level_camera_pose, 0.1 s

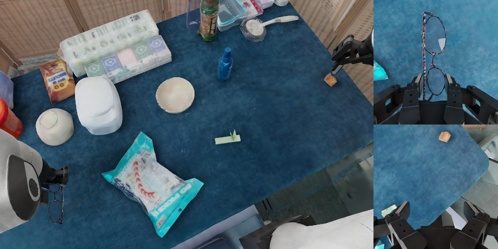R 382 561 351, 0 100 0, 94 0 -34, 85. L -343 744 145, 0 100 0, -99 0 -16, 34. Camera 836, 0 92 38, 100 0 0
R596640338500600500594500466085 L414686286500600500401500484034

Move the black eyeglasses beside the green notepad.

L414686286500600500401500484000
